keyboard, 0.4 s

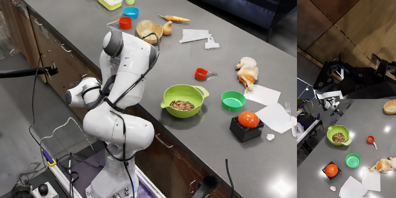R -163 1257 1349, 65 55 52, -75 57 33, 88. Camera 1138, 0 68 74, 100 0 0

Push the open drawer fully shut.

> a15 r11 s16 x43
